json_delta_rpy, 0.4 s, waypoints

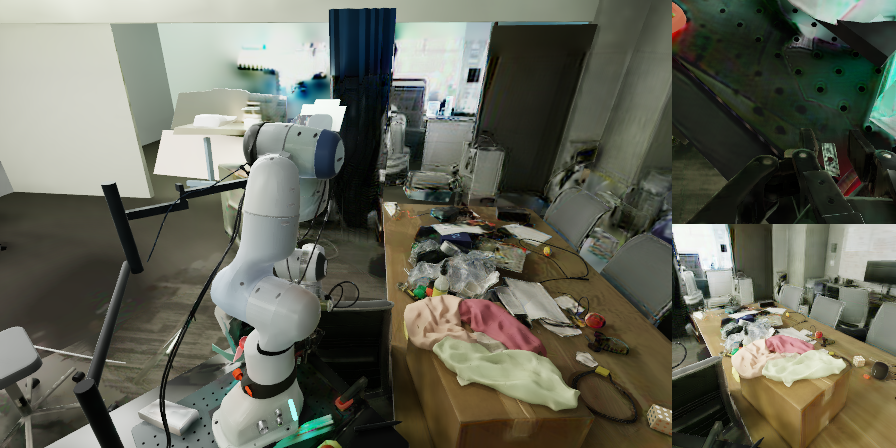R 132 100 290, -51 -45 -73, -70 71 6, 31. Camera -234 -537 1097, 56 70 -44, 78 -62 0

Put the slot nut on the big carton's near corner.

{"arm": {"grip": 0.01}}
